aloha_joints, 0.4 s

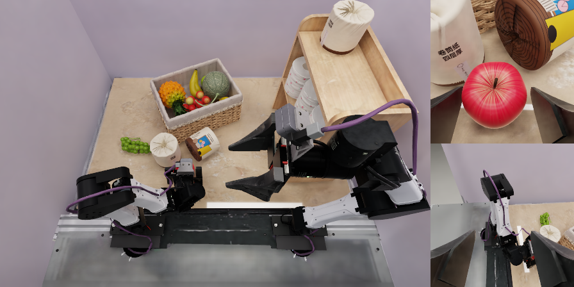R joints 91 66 112 -47 4 -1, 17 -22 545, 6 100 -2, 100 -6 0, 70. L joints -71 85 14 28 -69 -39, 216 133 51, 97 4 -25, 4 -100 -3, 84. Camera -159 8 945, 48 0 -88, 0 -100 0
[-1.237, 1.482, 0.248, 0.493, -1.197, -0.680, 0.99, 1.595, 1.147, 1.954, -0.821, 0.071, -0.010, 0.83]

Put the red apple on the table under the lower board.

[-1.218, 1.477, 0.238, 0.529, -1.153, -0.661, 1.00, 1.595, 1.147, 1.954, -0.821, 0.071, -0.010, 0.82]
